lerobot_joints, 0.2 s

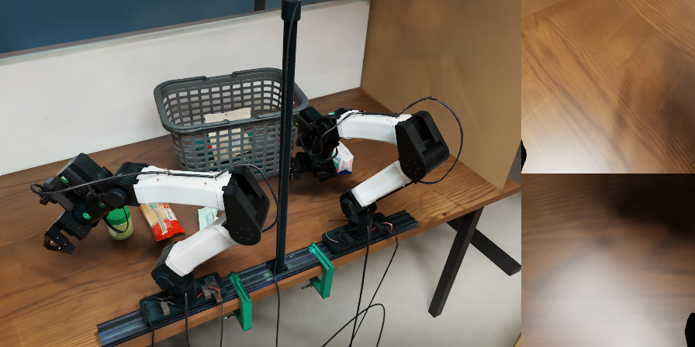R joints 15 55 35 -50 -1 28, 190 -192 109, 33 9 -94, -18 -97 -15, 95. L joints 52 45 41 -37 1 0, 166 460 217, 48 58 -65, 77 -64 0, 109. Camera -694 388 949, 71 -35 -61, -44 -90 0
{"right_j1.pos": 15.5, "right_j2.pos": 54.7, "right_j3.pos": 34.8, "right_j4.pos": -50.2, "right_j5.pos": -0.8, "right_j6.pos": 28.5, "right_grip.pos": 86, "left_j1.pos": 51.6, "left_j2.pos": 45.3, "left_j3.pos": 40.8, "left_j4.pos": -36.6, "left_j5.pos": 1.1, "left_j6.pos": 0.1, "left_grip.pos": 99}

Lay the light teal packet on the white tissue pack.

{"right_j1.pos": 37.8, "right_j2.pos": 68.6, "right_j3.pos": 40.6, "right_j4.pos": -49.6, "right_j5.pos": 6.6, "right_j6.pos": 54.7, "right_grip.pos": 87, "left_j1.pos": 51.6, "left_j2.pos": 45.3, "left_j3.pos": 40.8, "left_j4.pos": -36.6, "left_j5.pos": 1.1, "left_j6.pos": 0.1, "left_grip.pos": 100}
